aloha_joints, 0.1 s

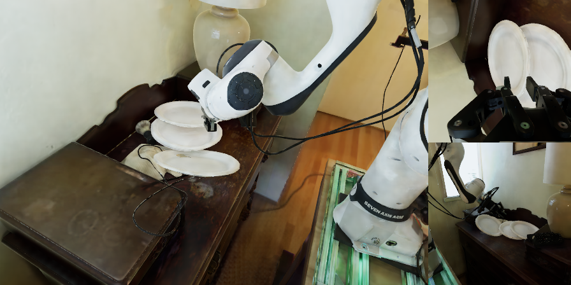R joints -9 1 15 -146 -93 139 49, 520 -48 168, 50 -59 -63, -37 51 -77, 32. Camera 238 561 605, 28 -71 -64, -89 -44 10
[-0.154, 0.010, 0.267, -2.547, -1.616, 2.428, 0.863, 0.36]

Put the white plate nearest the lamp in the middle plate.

[-0.169, 0.186, 0.262, -2.459, -1.795, 2.391, 1.021, 0.36]
